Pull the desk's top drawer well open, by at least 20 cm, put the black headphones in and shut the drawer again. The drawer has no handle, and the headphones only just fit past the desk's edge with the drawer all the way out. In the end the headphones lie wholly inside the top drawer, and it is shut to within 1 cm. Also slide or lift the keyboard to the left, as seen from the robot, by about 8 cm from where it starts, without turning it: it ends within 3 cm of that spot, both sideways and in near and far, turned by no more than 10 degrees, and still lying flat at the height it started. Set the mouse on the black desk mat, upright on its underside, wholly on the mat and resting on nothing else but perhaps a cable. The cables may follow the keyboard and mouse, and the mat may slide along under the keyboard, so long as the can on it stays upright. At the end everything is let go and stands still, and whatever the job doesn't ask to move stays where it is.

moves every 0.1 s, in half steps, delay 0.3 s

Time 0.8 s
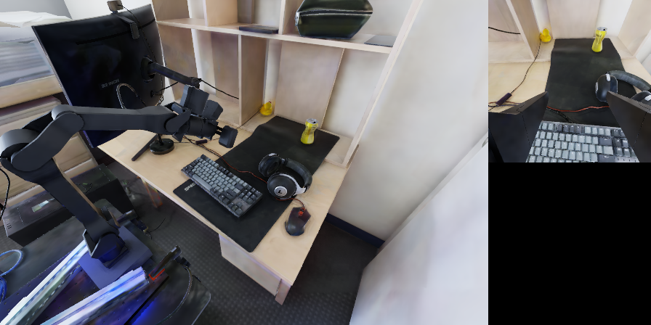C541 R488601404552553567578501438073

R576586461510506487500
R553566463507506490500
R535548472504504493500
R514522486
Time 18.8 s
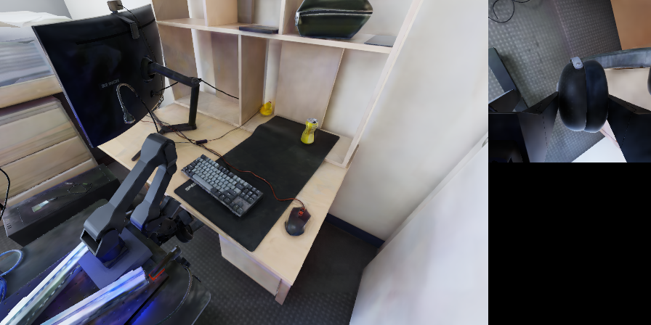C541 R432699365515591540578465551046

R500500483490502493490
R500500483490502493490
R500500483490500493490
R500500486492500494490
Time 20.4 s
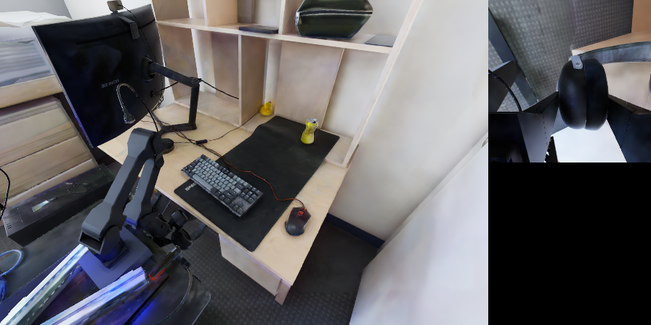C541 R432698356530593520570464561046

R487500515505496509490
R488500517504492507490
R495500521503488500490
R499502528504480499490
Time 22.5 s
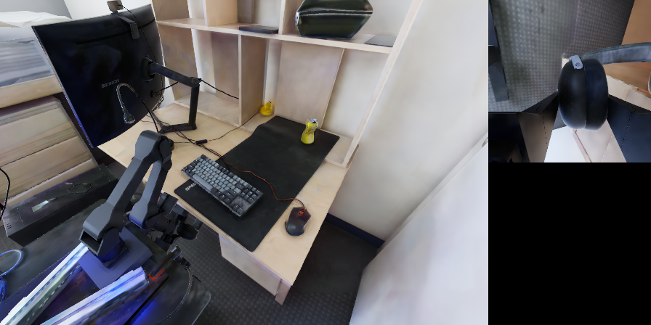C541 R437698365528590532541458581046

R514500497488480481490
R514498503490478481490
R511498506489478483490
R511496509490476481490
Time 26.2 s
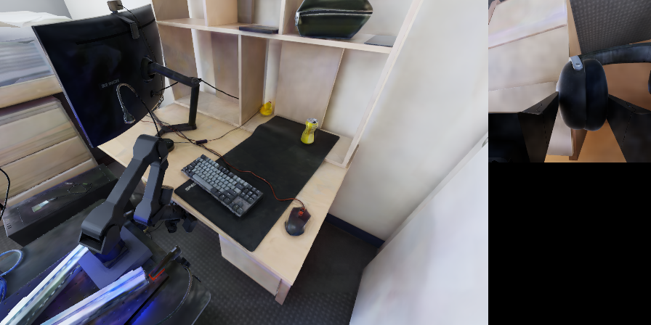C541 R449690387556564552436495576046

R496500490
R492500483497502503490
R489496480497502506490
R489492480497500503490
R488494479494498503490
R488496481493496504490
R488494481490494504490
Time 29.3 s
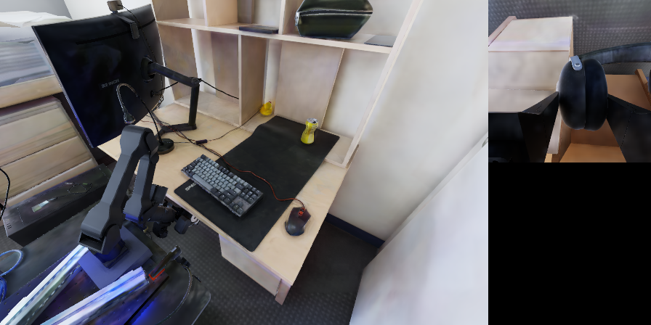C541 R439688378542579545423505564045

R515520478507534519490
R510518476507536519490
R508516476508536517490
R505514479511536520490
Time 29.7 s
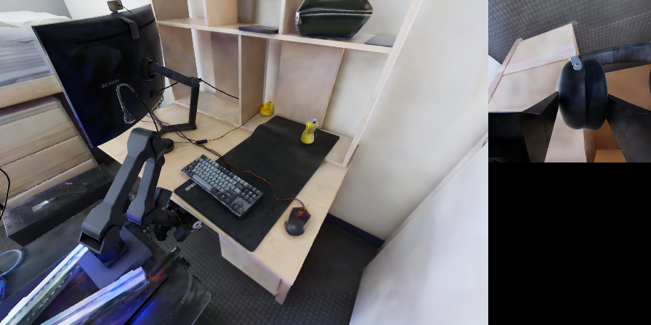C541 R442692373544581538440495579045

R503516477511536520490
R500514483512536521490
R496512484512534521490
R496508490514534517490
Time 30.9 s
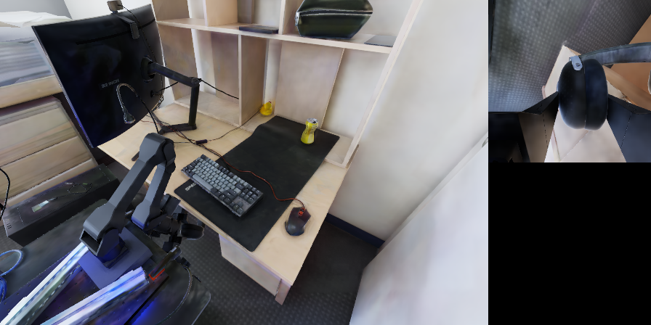C541 R442698365534589532511462592045

R487500498510526516490
R485500493507528516490
R482500490504526516490
R480500485503528514490
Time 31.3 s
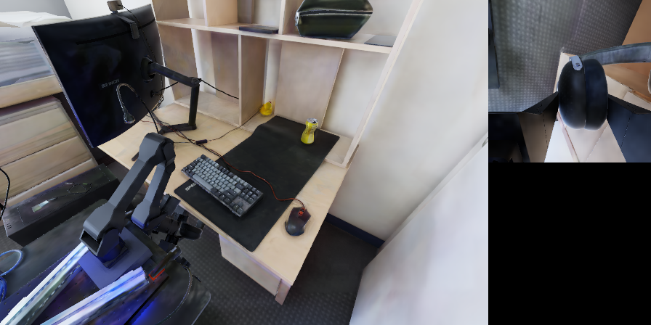C541 R439699365530590533532458585045

R482498481503528514490
R482498481500524511490
R486498483498520510490
R492500491498512504490
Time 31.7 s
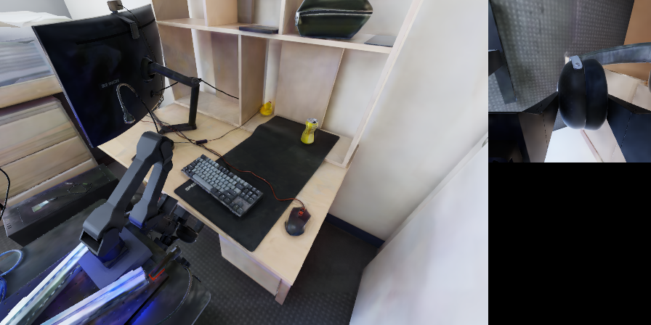C541 R436699362526592530552460575045

R500500494
hold
hold
hold
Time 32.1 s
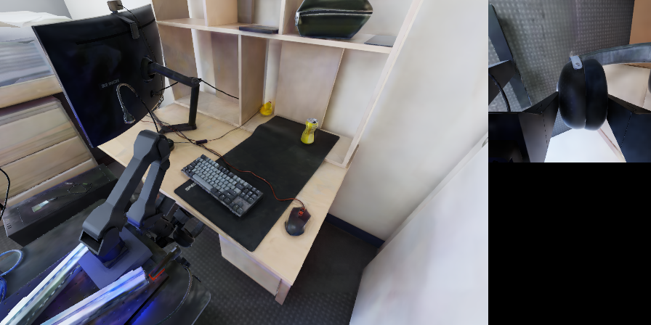C541 R433699359525593526563464569045

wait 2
R506500497501506501490
R513500496506514503490
R514500495504516502490
R510500496501514501490
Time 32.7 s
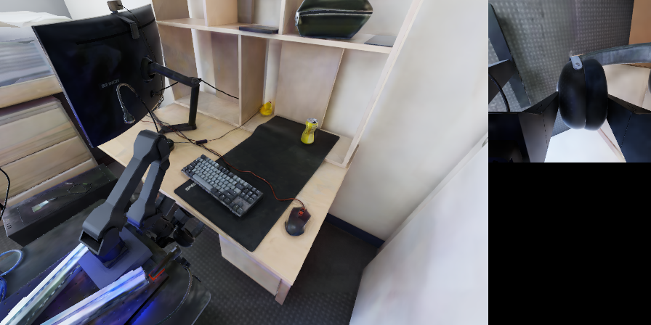C541 R433699359526593526563464568045

R502500496499506501490
R500498497497504497490
R497500497496504496490
R497500494496504496490
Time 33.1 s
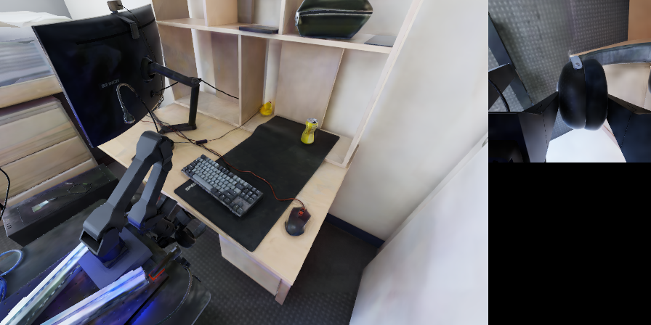C541 R435699359526593526569463563045

R497498494
R495500491496504498490
R494500494496506498490
R493500496497506497490
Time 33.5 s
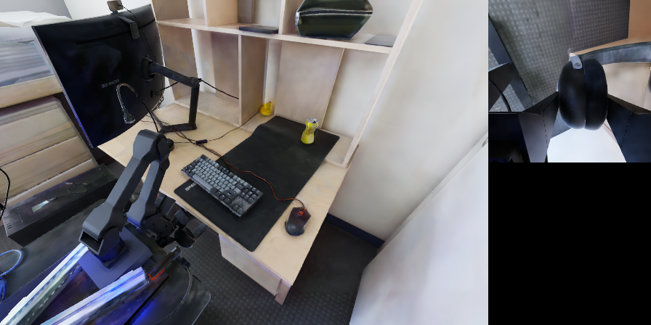C541 R434699359528593525569463562045

R490498493497506500490
R490498493497506500490
R489498491500508503490
R486498491503508506490
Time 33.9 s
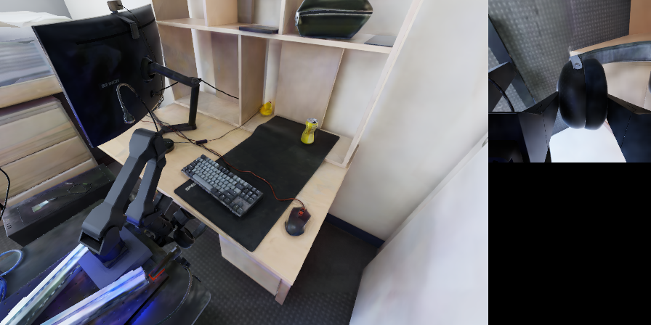C541 R433699359530593523570463561045

R487496490503508509490
R490496493503506509490
R490498501503498506490
R489500508501494504490
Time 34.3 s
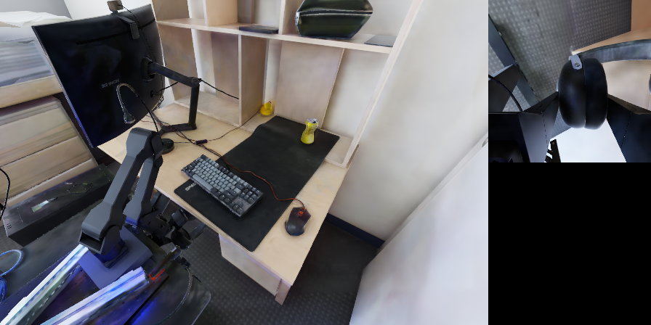C541 R431698357528593521574464557045

R488500517503490503490
R490500521503488503490
R490502524503482503490
R491504528504476502490
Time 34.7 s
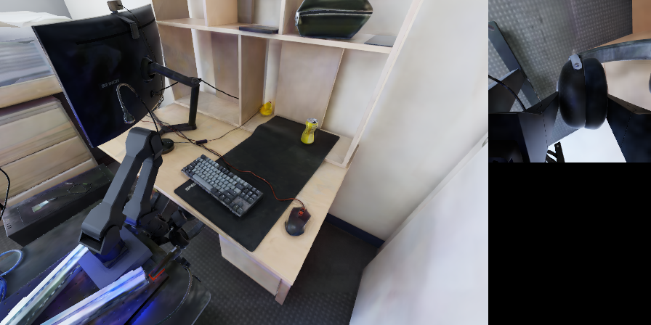C541 R429698358525594523575466557045

R495504524504472502490
R501502524506470500490
R512502516503470494490
R524500513503472486490
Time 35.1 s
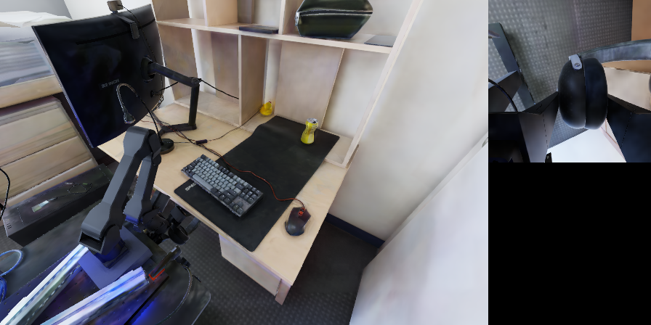C541 R427698363520594528567466566045

R532500505500480483490
R537500501499488482490
R523500498499496490490
R507500499
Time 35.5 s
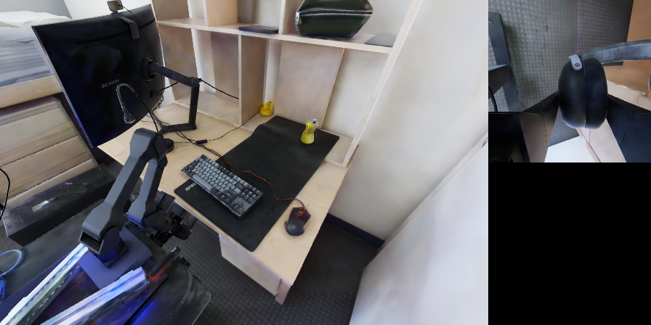C541 R430699366518592534551461577045

hold
hold
hold
hold
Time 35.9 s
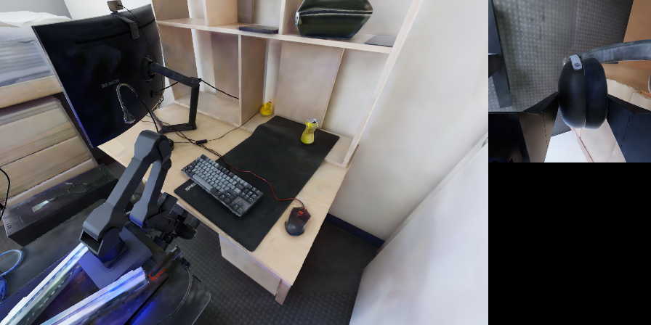C541 R434699366522591534546459579045

R506500494
R514502486499502499490
R520504478496498496490
R526504475495494491490
R527502477490486487490
R523502481486480483490
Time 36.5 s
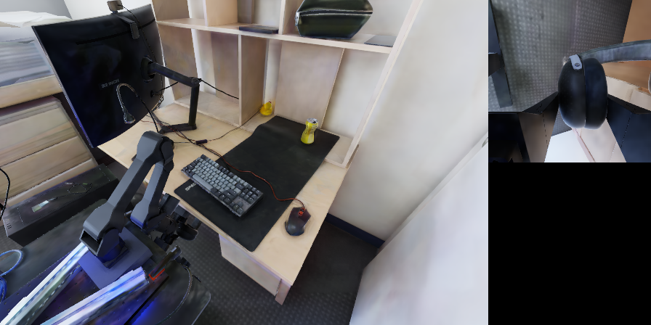C541 R436699365523591534547459578045

R516502482485476481490
R514500489486474483490
R513498490486476483490
R511498492485474481490
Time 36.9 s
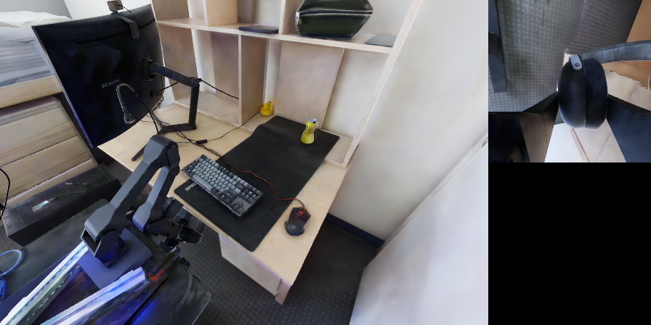C541 R441699361528591531534461585045

R511498495483474480490
R510498496485474481490
R508496500485472481490
R510494502483472480490
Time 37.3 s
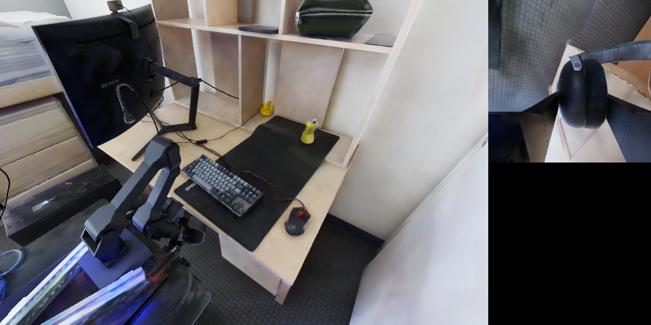C541 R444699359535590528513466593045

R510492504482470478490
R511492506482472478490
R515488516485470476490
R517484523488468473490
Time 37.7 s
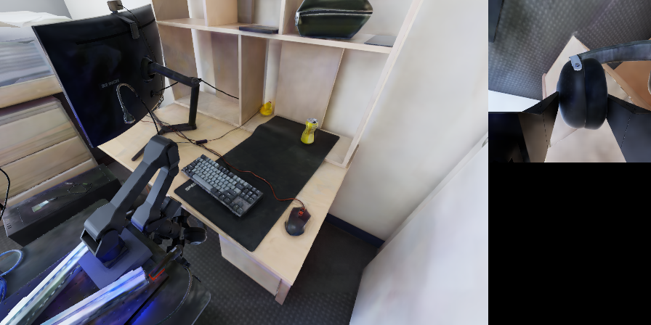C541 R446697359541587526490476597045

R512480541493466473490
R506480552498468474490
R490486562502466479490
R480490563503466483490
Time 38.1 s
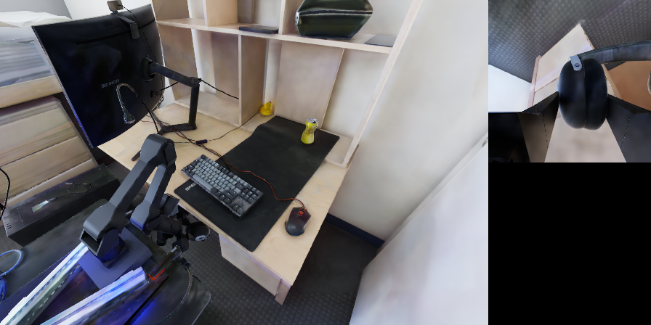C541 R449695364550582528466489593045

R472494560503466486490
R472498555502470487490
R476496550503476486490
R479496550506480486490
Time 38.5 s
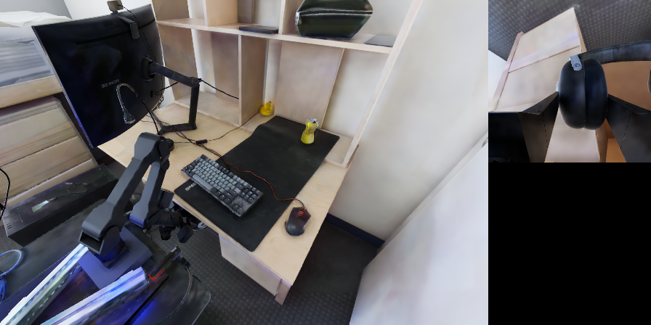C541 R447692376553574541443494582045

R493490548513492488490
R505486543517500489490
R517490520511506492490
R524496499504510496490
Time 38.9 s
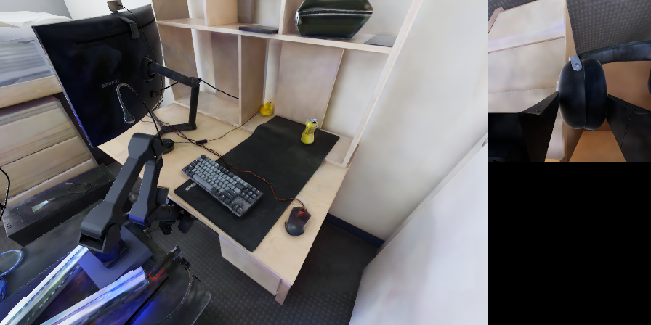C541 R443691387552568552430497572045

R524500491501510499490
R519500493501508499490
R513500493
R513502493500504497490
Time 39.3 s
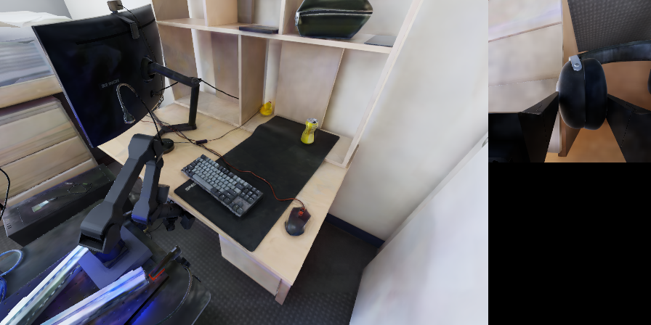C541 R446689390557562554434496575045

R507500496
hold
hold
hold
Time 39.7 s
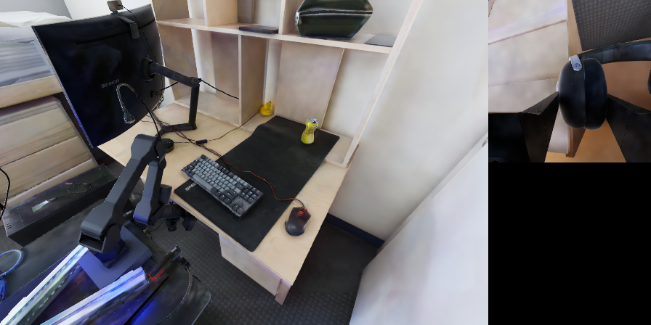C541 R449689389559562552436497577045

R497498491499500501490
R493498484497500503490
R489496480494500503490
R488494479
R488494479494498503490
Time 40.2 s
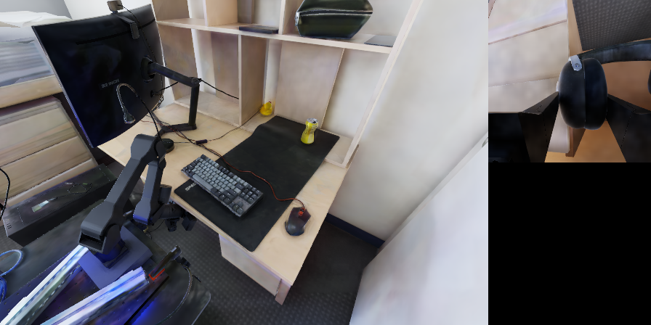C541 R448689388559562551436497577045

R486496480491496503490
R486498480490494504490
R486498480487494504490
R488498481487494504490
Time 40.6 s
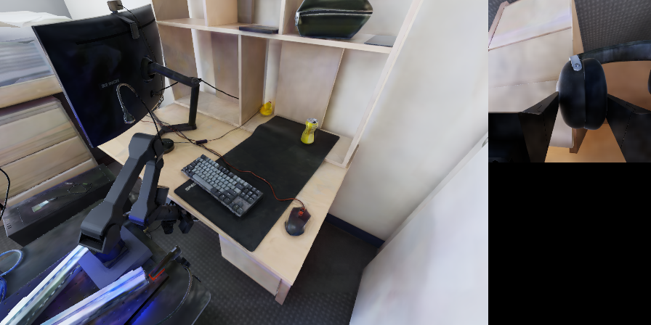C541 R446688384558565549436499577045

R488498484487494504490
R489498486489492503490
R490498484489492503490
R492498486490494504490
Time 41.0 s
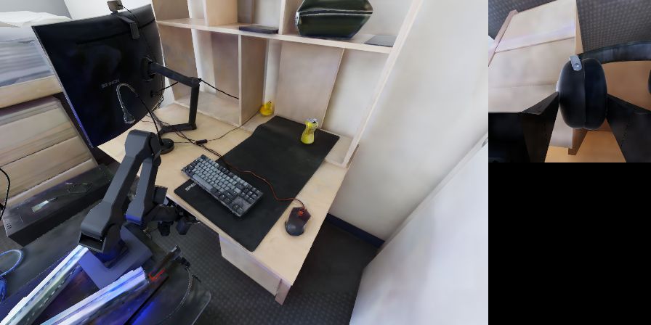C541 R444688380555570545434504575045

R492498489490494504490
R487498495493490504490
R483498505496488504490
R479500512500484503490
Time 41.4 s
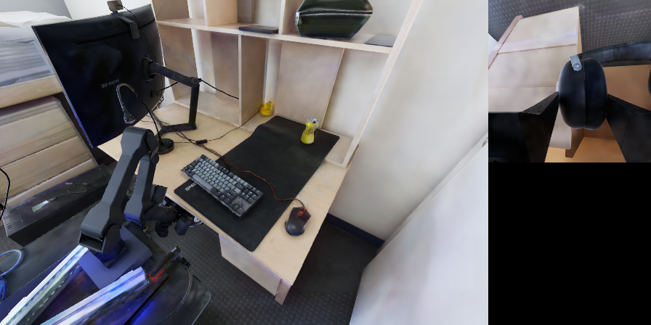C541 R442687378551574543430507571045

R478500515501484504490
R486500511500490503490
R493500501
hold
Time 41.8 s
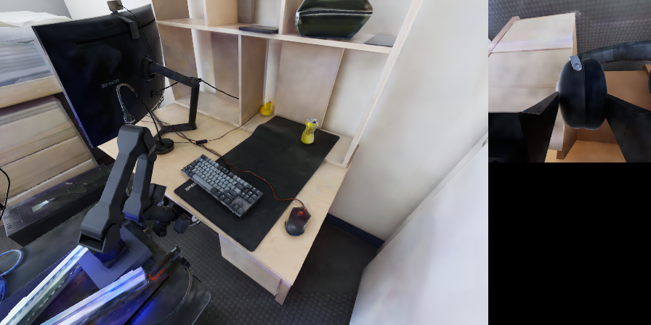C541 R439687379546576545425507565045

hold
hold
hold
R513512490499510501490
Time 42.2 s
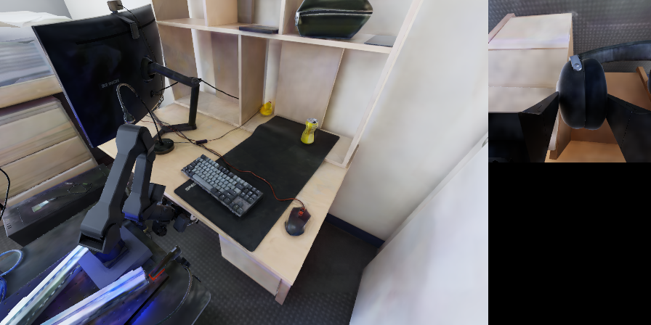C541 R438687380544577546422506563045

R526520481497518503490
R537526467498530507490
R542528460503538509490
R539526454505546511490
R536522454508552514490
R525516459511550517490
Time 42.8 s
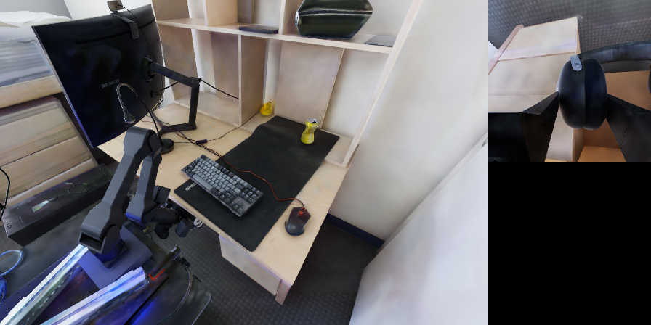C541 R443691375548579539432505574045

R515514461511544517490
R504512466512538519490
R498512469512538519490
R491512476514536520490
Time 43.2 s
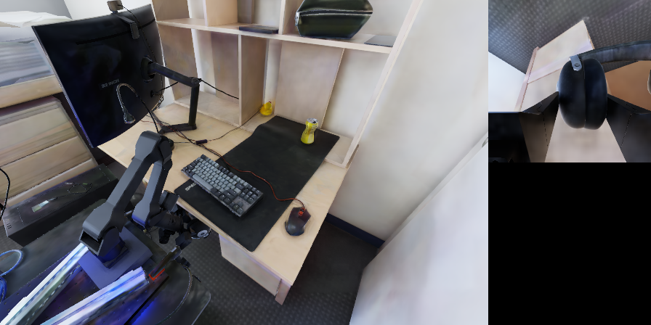C541 R450694366552582526462495592045

R485512476514534523490
R482510478514532523490
R478510483514530523490
R475508485512528521490
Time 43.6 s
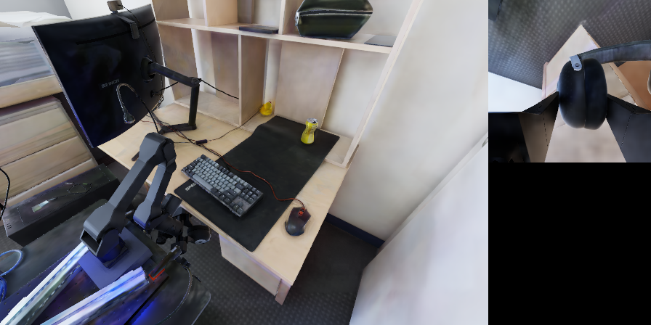C541 R449697360547586520489483598045

R478508488514530523490
R476508490514528523490
R473506492514528523490
R475502497512528521490
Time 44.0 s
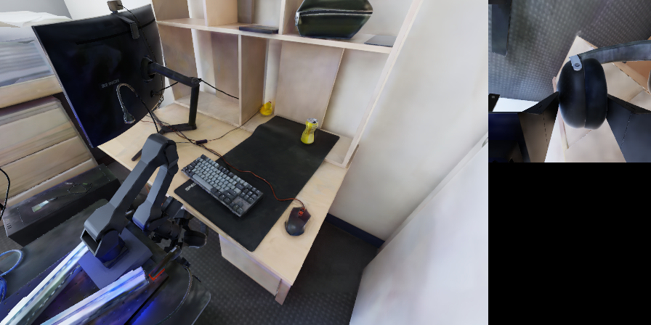C541 R445699356538590519513474596045

R477502500512530521490
R481500507512530521490
R484498512514530520490
R492494521512526513490
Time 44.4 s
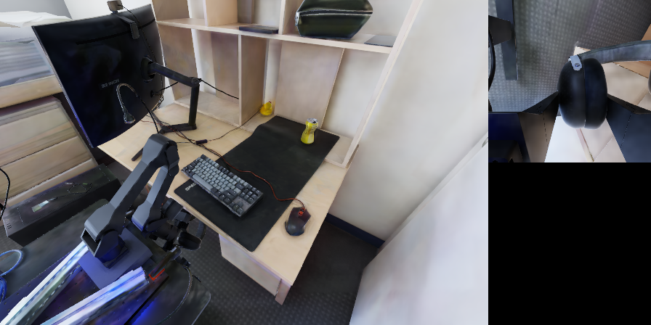C541 R440700355528594521536469588045

R504492530511524509490
R505496520507512504490
R503500509
hold
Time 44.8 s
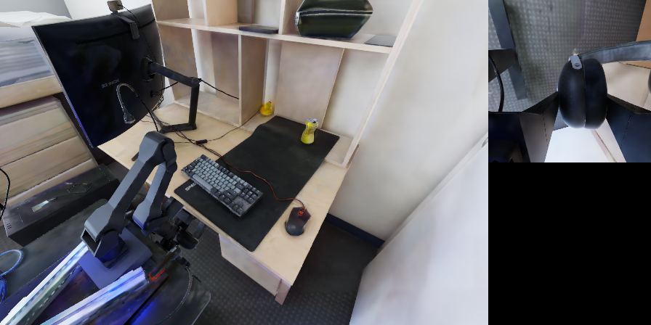C541 R438699357523594524556467576045

hold
hold
hold
R499500499501506501490
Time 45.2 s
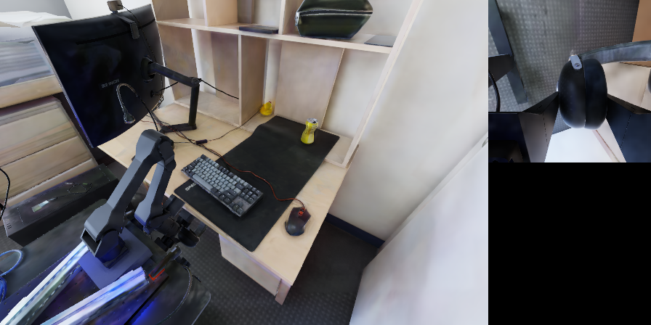C541 R439699359522594525559466573045

R501500499501510501490
R504500499503514503490
R504502499503516503490
R503500500503516503490
R504502502503512503490
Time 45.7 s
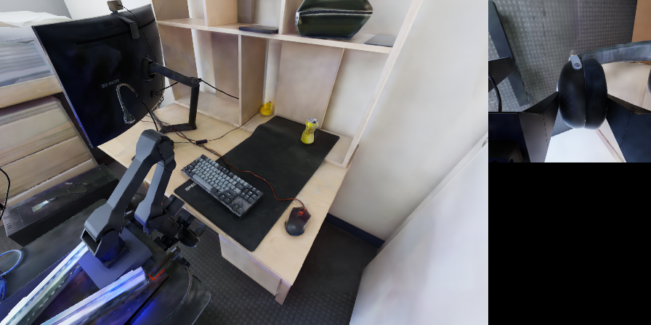C541 R438699359522594525563466570045

R504500502501506501490
hold
hold
hold
